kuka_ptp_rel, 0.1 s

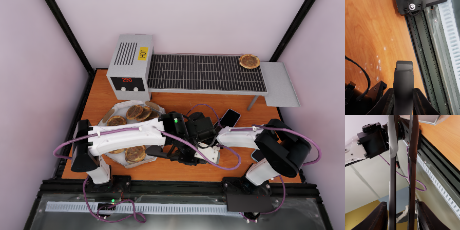R joints 48 89 34 9 -66 65, 90 24 128, -48 83 -29, -13 -39 -91, 27. L joints -76 98 91 -64 10 29, 63 -75 192, -10 -34 -94, -96 28 0, 17. Camera -147 1 851, 52 2 -85, 2 -100 -2

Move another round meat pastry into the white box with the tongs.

R: GRIP(26.3)
L: PTP_REL {A1 0.00, A2 0.06, A3 -0.06, A4 0.14, A5 0.00, A6 0.00}
L: GRIP(11.8)
